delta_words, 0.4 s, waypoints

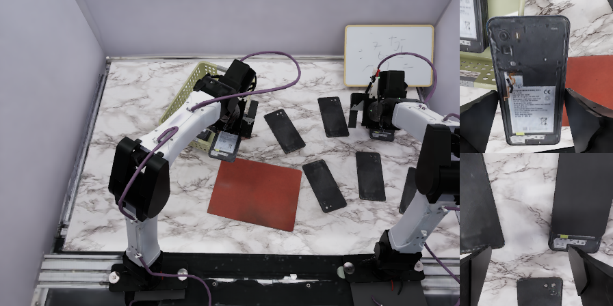R 404 883 591, 8 82 56, 99 -3 -10, 92. L -20 795 514, 10 91 40, 96 2 -27, 75. Camera 940, -2 87 49, 100 2 0

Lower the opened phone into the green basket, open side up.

R right 51 up 6 near 1 tipaway 8 cw 4 open 1 L left 56 up 10 away 101 tipaway 2 cw 6 tipright 2 close 14
